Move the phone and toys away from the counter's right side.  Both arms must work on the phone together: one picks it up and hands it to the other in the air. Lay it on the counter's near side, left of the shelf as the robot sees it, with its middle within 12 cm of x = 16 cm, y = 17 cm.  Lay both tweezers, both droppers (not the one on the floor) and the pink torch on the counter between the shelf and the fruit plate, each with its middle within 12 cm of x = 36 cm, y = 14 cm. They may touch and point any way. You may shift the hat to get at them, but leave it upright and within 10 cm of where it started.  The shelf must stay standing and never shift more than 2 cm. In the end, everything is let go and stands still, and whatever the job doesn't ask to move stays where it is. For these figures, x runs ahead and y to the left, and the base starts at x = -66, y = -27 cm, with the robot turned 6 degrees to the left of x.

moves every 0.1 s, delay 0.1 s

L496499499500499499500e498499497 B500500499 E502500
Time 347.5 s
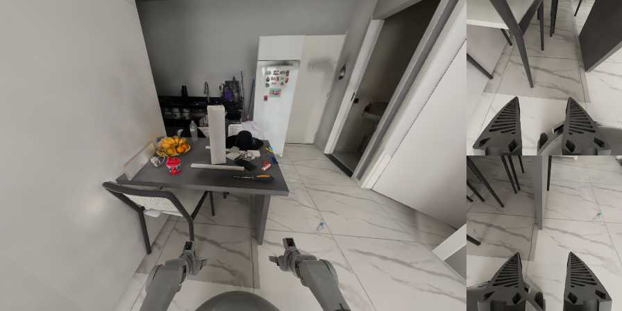C528 R569716350503586550600497499119e555611232 L451717346500587550600501499119e438610227 E500527

L483494496502498497500e491497489
L465485493504496494500e482493477
L448472491507495493500e474487467
L438455493511495493500e468481460
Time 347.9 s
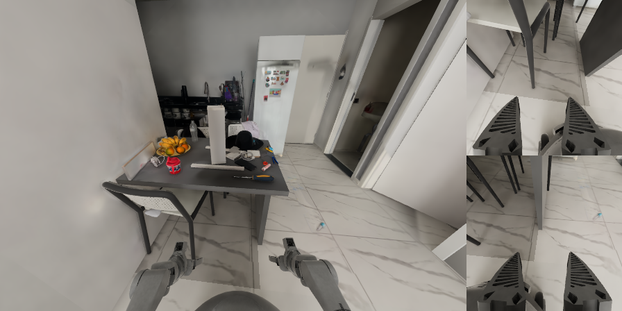C528 R569716350503586550600497499119e555611232 L441712345503584554600494504119e434608222 E500527

L434434494514498494500e464473454
L437413495516502496500e461466453
L451394497518508498500e461459454
L473381498519514500500e462453458
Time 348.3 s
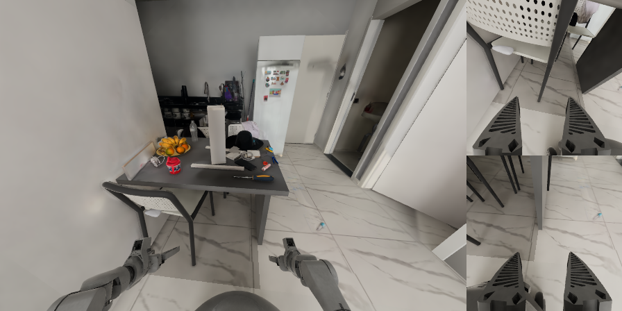C528 R569716350503586550600497499119e555611232 L414681345509570571599484503119e420597206 E500527

L501375495518519501500e464449463
L528379490516523503500e468447469
L550394484512525503500e472449477
L562412478509526503500e477454484
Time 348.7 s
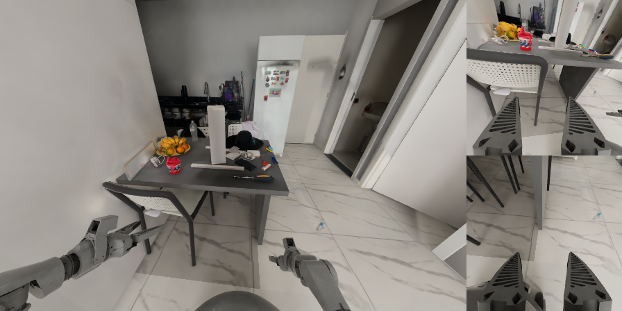C528 R569716350503586550600497499119e555611232 L416630343528550582596488474119e407578192 E500527

L563433475507524503500e482461489
L554454477504519502500e487469493
L535475483501512501500e491481497
L515492492500505500500e496492499
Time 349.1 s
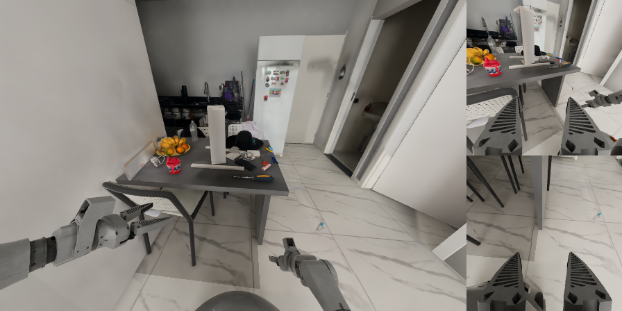C528 R569716350503586550600497499119e555611232 L437604335550544575585495447119e400564187 E500527

L505499497
L502500499
L502499499
L502499499
L502500499
hold
R505499498500501501500e502500497
R521494494502504502500e509500490
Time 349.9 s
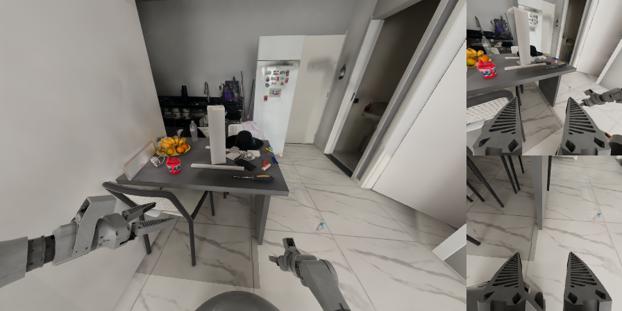C528 R569716350502586551600498499119e556611231 L439603334552544573583495445119e400562187 E500527

R543486488504507503500e519499478
R563474484507509503500e528496468
R577456483510509503500e535492459
R582436483513507501500e541486452
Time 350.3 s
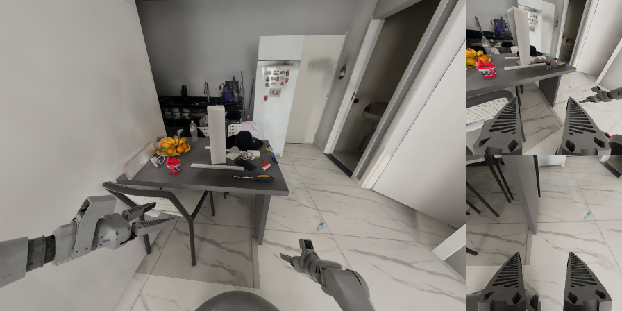C528 R593704346504581559599504487119e566609221 L439603334552544573583495445119e400562187 E500527

R576415487516503500500e545479449
R561396492517499498500e548471449
R537383498517494497500e549464452
R507378502517488497500e548458457
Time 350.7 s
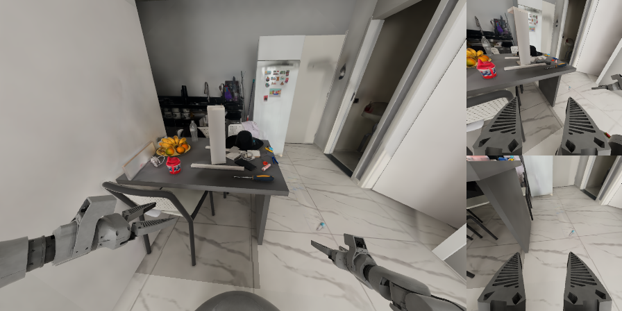C528 R617669344506566575599508485119e582601205 L439603334552544573583495445119e400562187 E500527

R477383503515484497500e545455463
R451395501512481498500e541454471
R436414498509480499500e535457479
R433435494506482500500e529463486
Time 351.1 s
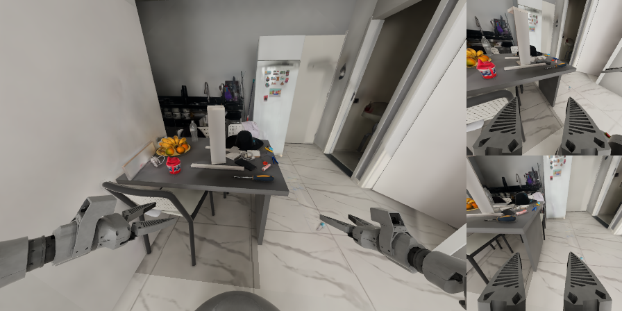C528 R607621347490549587599506508119e599585192 L439603334552544573583495445119e400562187 E500527

R443455492503485500500e521471491
R463475494502490500500e513482496
R484491497501496500500e505492498
R496498499
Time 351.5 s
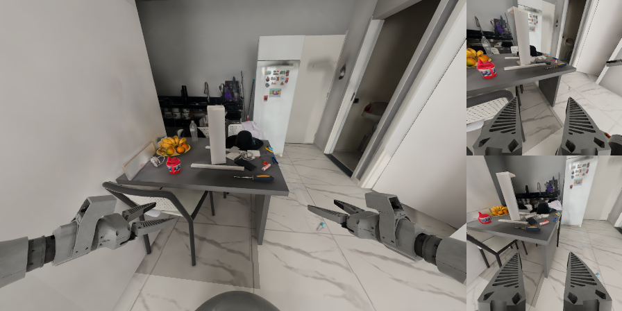C528 R589605345475544586596505526119e606575189 L439603334552544573583495445119e400562187 E500527

hold
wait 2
B505499501
B510499502
B515498503
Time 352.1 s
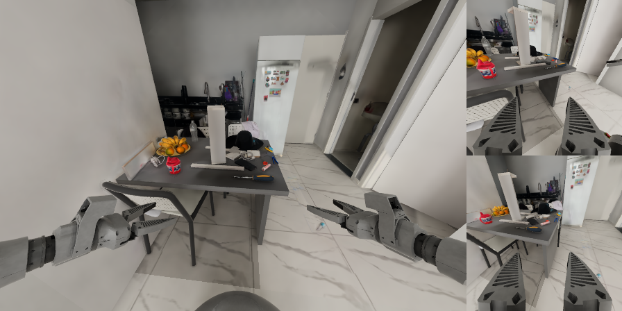C528 R588605344474544586596505526119e607575189 L439603334552544573583495445119e400562187 E500527

B519497503
B521496504
B522496504
B522495504
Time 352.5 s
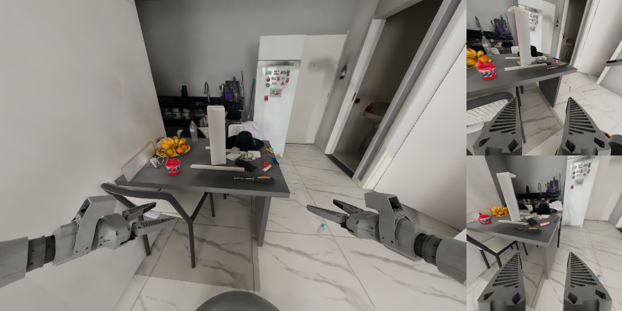C528 R589604347474544586596505527119e609574191 L440602335551544574583495445119e402562188 E500527

B522495505
B522495504
B522495504
B522495504
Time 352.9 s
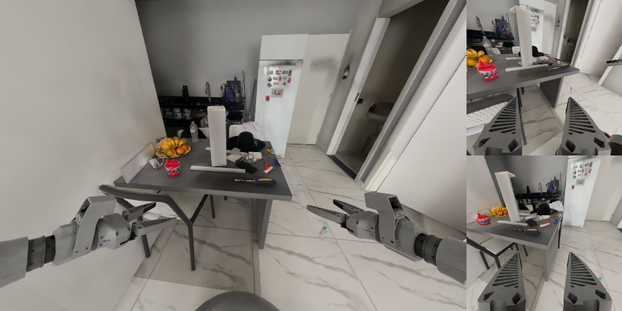C528 R588602348474544586596505526119e607572192 L439600338552544573583495445119e400559191 E500527

B522495505
B522495505
B522495505
B522495504
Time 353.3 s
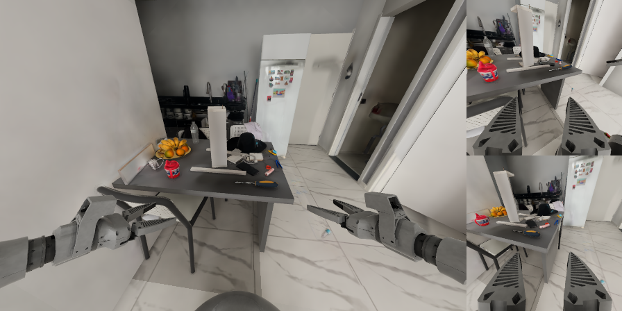C527 R586603347474544586596505526119e604573190 L437602336552544573583495444119e397561189 E500527

B522495504
B522495504
B522495504
B522495505
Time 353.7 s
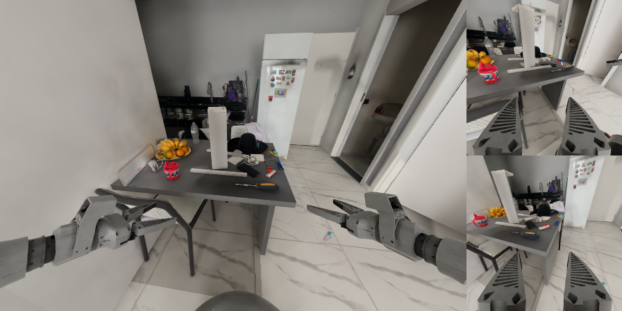C528 R586608346475544586597505525119e604578190 L437607336552544573583495444119e397566190 E500527

B522495505
B521495505
B521495504
B521495504
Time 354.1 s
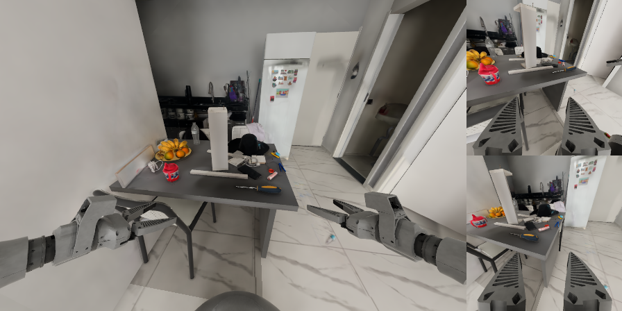C528 R587607347473544586596505528119e608577191 L438605334550544574584495446119e401564186 E500527

B522495504
B522495504
B522495504
B522495505
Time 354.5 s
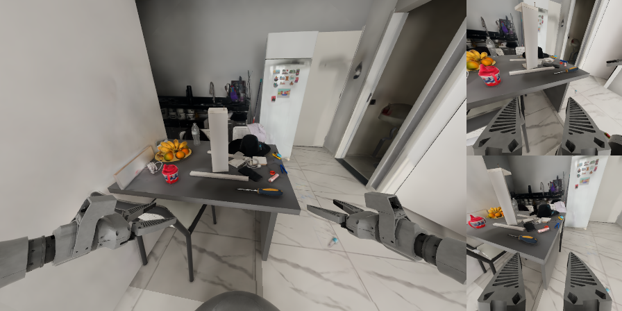C527 R588603350474544586596505526119e607573193 L439601338552544573583495445119e400561191 E500527

B522495505
B522495505
B522495504
B522495504
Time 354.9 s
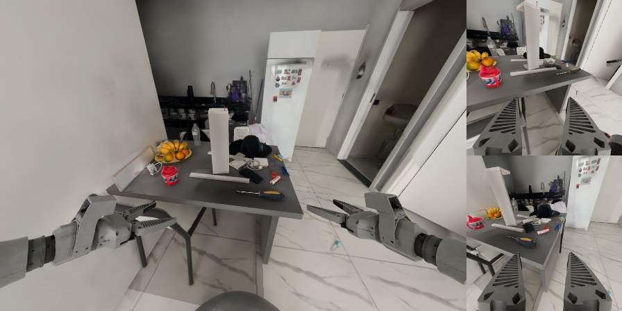C528 R584608344473544586596505527119e605578188 L435606331551544574584495446119e398566183 E500527

B522495504
B522495504
B522495505
B522494505
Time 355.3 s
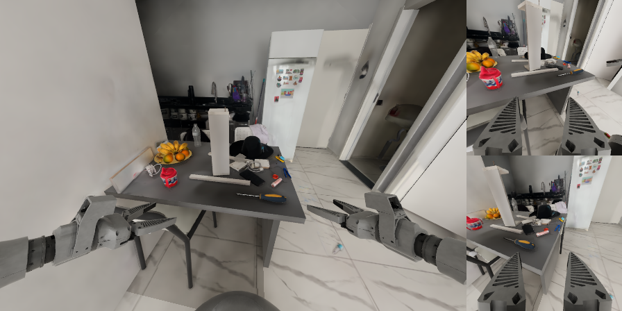C528 R587605346474544586596505527119e606575190 L438603334551544573583495445119e399563187 E500527

B521494504
B521494504
B521495504
B522495505
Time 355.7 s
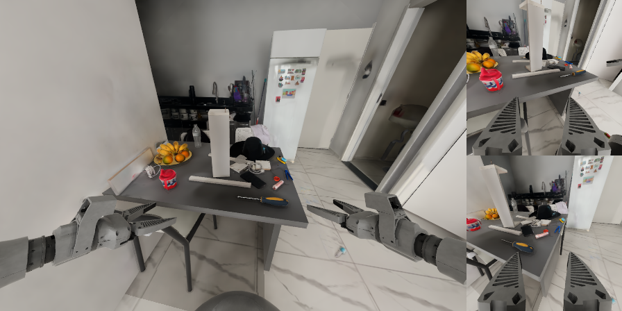C527 R584602348474544586596505526119e603572192 L435601337552544573583495445119e396560190 E500527

B522495505
B522495505
B522495504
B522495504
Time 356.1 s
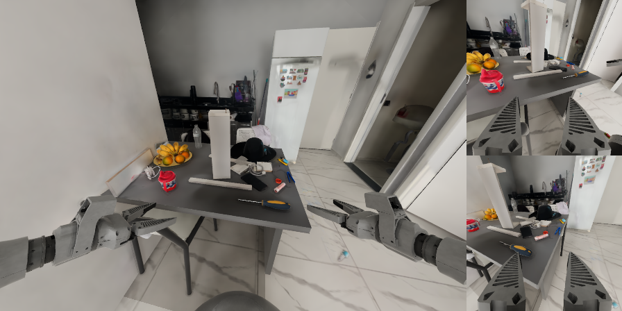C527 R588605347474544586596505527119e608575191 L439603336551544573583495445119e401563189 E500527

B522495504
B522495504
B522495505
B522495505
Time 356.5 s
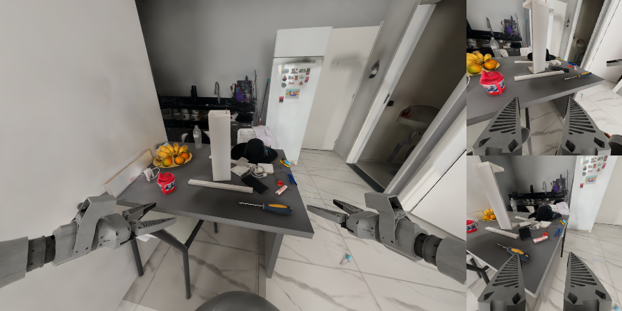C527 R587601347474544586596505527119e607571191 L438599335551544574583495445119e400559188 E500527

B522495504
B521495504
B521495504
B521495505
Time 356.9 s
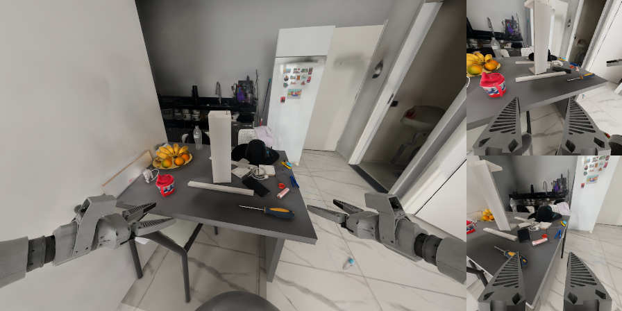C527 R587601349474544586596505526119e606571192 L438599337551544573583495445119e399559190 E500527

B522494505
B522494504
B522494504
B522495504
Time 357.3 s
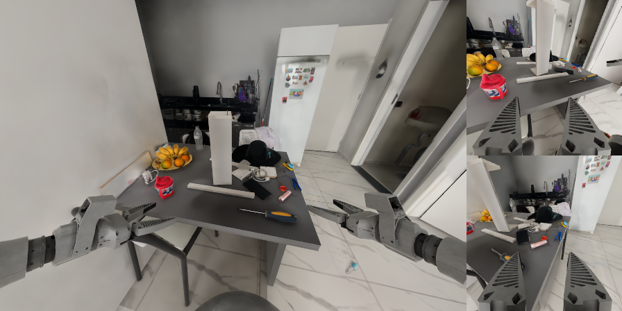C528 R587605346475544586597505525119e604575190 L438604337552544573583495444119e397563190 E500527

B522495504
B522495505
B522495505
B522495505
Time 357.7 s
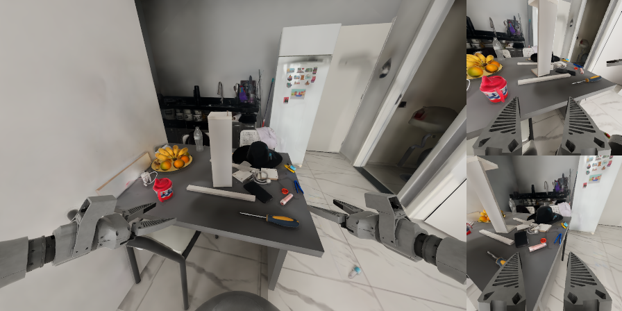C528 R586606346475544586596505526119e604576189 L437604335552544573583495444119e397564188 E500527

B522495504
B521495504
B521495504
B521495504
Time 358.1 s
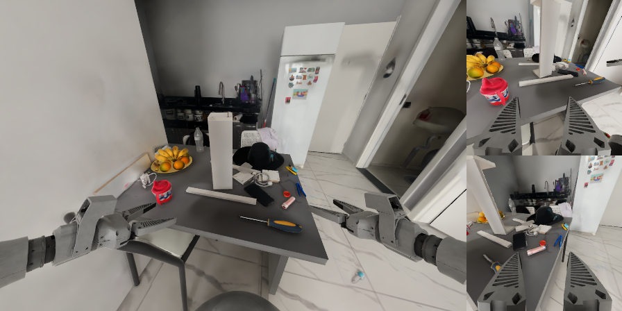C527 R588605347473544586596505527119e609575191 L439603335551544574584495446119e402563187 E500527

B521494505
B522494504
B522494504
B522495505
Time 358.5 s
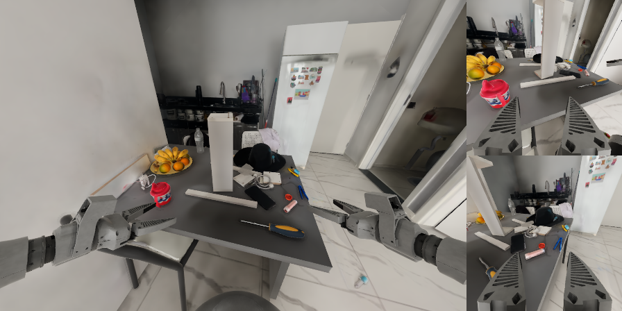C527 R594603346475544586597505525119e611573190 L445601336552544573583495444119e404561190 E500527

B522495505
B522495504
B522495504
B522495504
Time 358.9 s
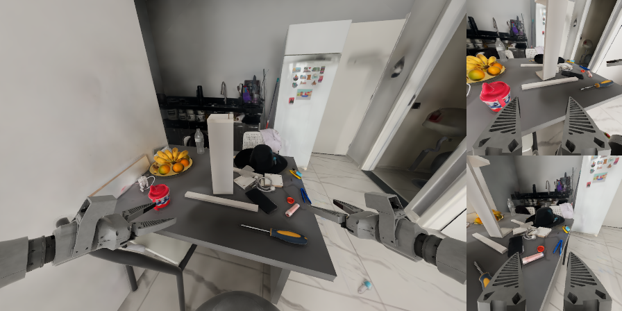C527 R589607348474544586596505527119e608577191 L440605336551544574583495445119e401565189 E500527

B522495505
B522495505
B521495504
B521495504
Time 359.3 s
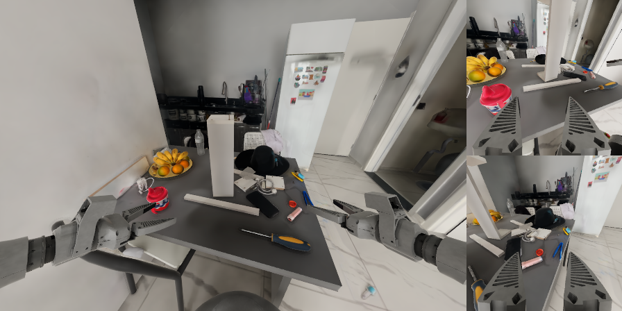C526 R587601349474544586596505527119e606571193 L438600337551544574583495445119e399559190 E500527

B521494504
B521494505
B522494505
B522495504
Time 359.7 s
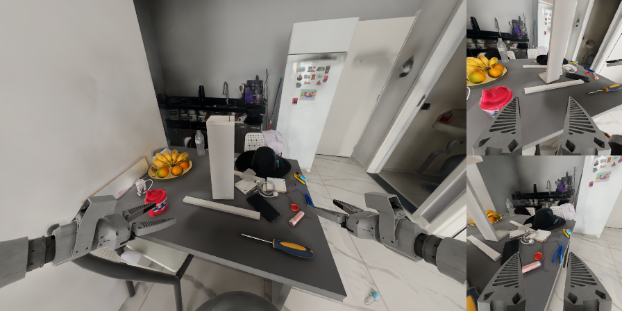C527 R586607348474544586596505527119e606577192 L437605336551544573583495445119e399565189 E500527

B522495504
B517496503
B512497502
B507497501
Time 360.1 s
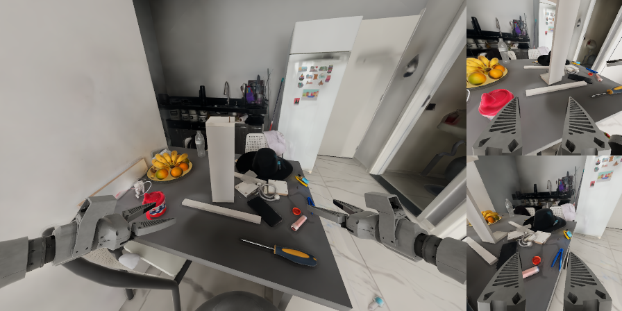C528 R591605345474544586596505527119e610575188 L442604333551544574583495445119e403563186 E500527

hold
hold
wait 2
R491501503499499501500e504502506
R469503510497495503500e514507522
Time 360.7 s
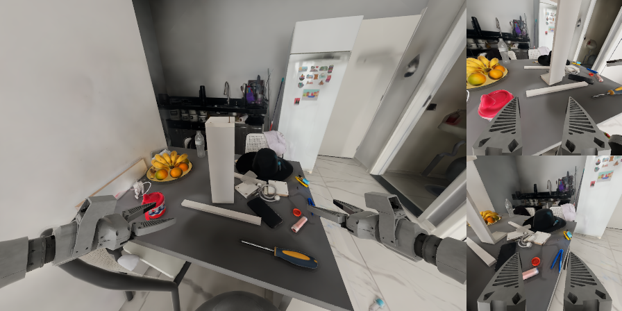C527 R588604346474544586596506526119e609575193 L439602335552544573583495445119e400562188 E500527

R440507515494489503500e525511542
R423511513492485500500e534510560
R422517504490482494500e536504570
R433522493489481488500e534495574
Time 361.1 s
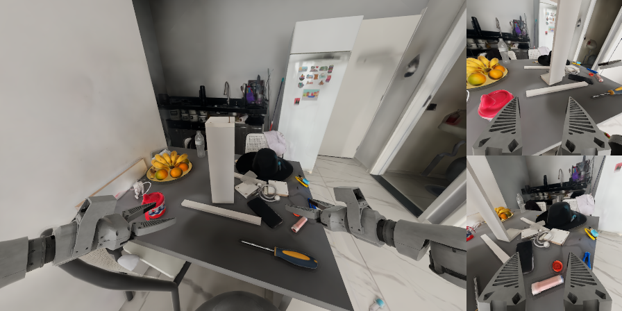C527 R564609349461552576591512539119e617576207 L439602335552544573583495445119e400562188 E500527

R455522486490482484500e529486568
R477520485492486483500e522482555
R493513490496491487500e513486534
R500505497499496494500e505494514
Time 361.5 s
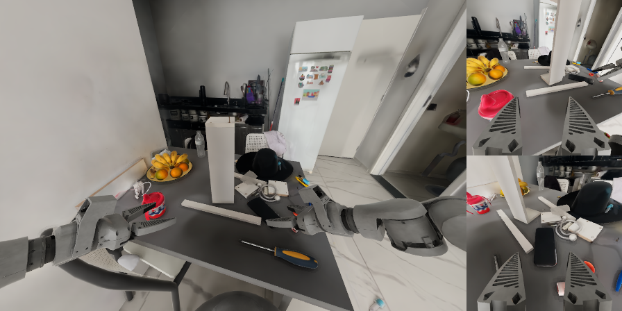C527 R547618344458570558582501558119e627573230 L439602335552544573583495445119e400562188 E500527

R500502499
R500502499
R500502499
R500502499
hold
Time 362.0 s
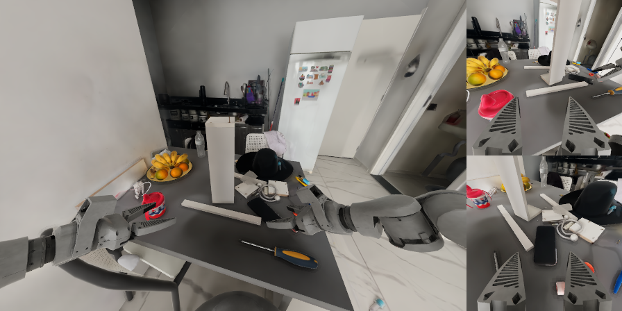C527 R547618343458570558581500559119e628571233 L439602335552544573583495445119e400562188 E500527

hold
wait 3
R499506503e499501499
R495519510501500501500e498503499
R492527516503500502500e498504497
